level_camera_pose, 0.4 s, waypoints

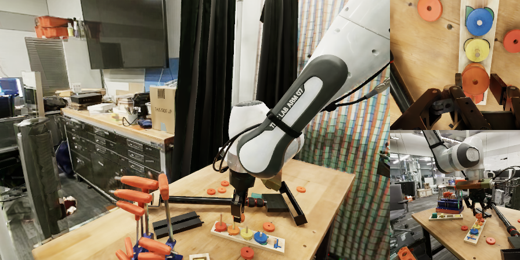R 130 420 571, 2 100 10, -39 9 -92, 36. Camera 497, 0 26 96, 100 1 0
R533605393502600510461509408036

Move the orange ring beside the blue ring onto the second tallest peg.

R530606393501600510459509409000
